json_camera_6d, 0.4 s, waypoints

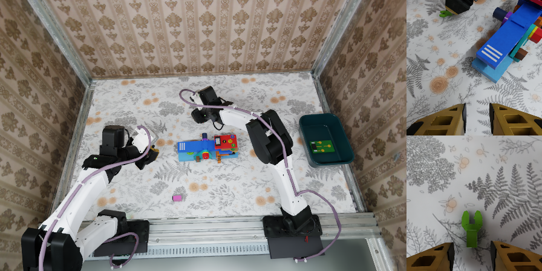R -18 -101 1094, -38 -7 92, 79 -54 29, 32. L -179 50 885, 56 -12 82, 69 62 -38, 21. Camera 939, -2 -49 -87
{"right": {"position": [-0.018, -0.101, 1.094], "rotation": [-0.474, -0.842, -0.259, 0.792, -0.536, 0.292], "gripper": 0.032}, "left": {"position": [-0.179, 0.050, 0.885], "rotation": [0.462, -0.776, -0.430, 0.689, 0.619, -0.377], "gripper": 0.021}}

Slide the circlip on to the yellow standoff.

{"right": {"position": [-0.024, -0.099, 1.115], "rotation": [-0.484, -0.837, -0.254, 0.787, -0.544, 0.291], "gripper": 0.032}, "left": {"position": [-0.179, 0.050, 0.885], "rotation": [0.462, -0.776, -0.430, 0.689, 0.619, -0.377], "gripper": 0.020}}
